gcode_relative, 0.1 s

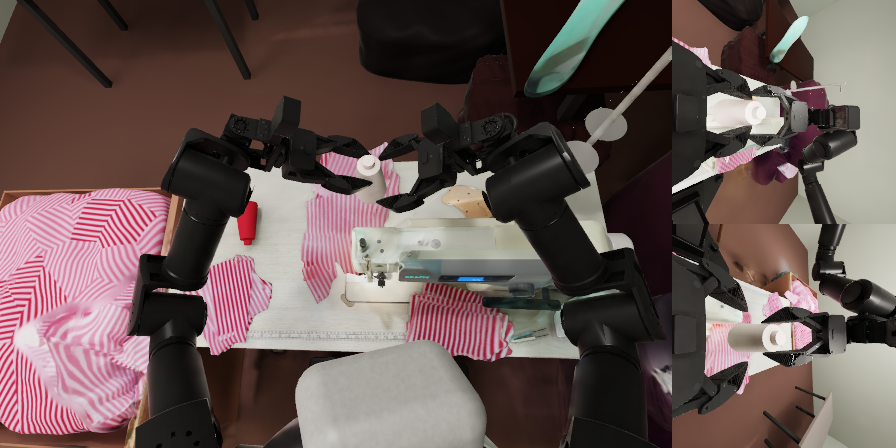R 499 13 355, 3 82 -57, 100 -5 -1, 92. L 503 26 398, 0 -88 -48, -100 0 0, 50. Camera 150 -9 1072, 34 13 -93, 3 -99 -13

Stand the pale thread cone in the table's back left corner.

T1 G91 G1 X-1.2 Y-12.4 Z8.6 A0.0 B0.0 C0.0 S91.9
T2 G91 G1 X3.5 Y6.5 Z-3.0 A0.0 B0.0 C1.5 S6.7
